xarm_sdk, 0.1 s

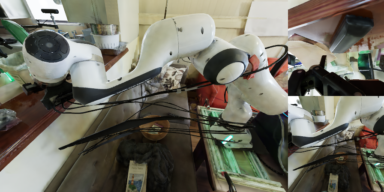R 877 200 706, 71 -34 -61, 43 90 0, 88. Camera 397 518 980, 16 -77 -62, -98 -21 1
arm.set_servo_cartesian([877.1, 200.4, 705.9, -179.8, 52.2, 154.5])
arm.set_gripper_position(850)

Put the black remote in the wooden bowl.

arm.set_servo_cartesian([882.1, 200.5, 711.9, -179.9, 53.9, 154.4])
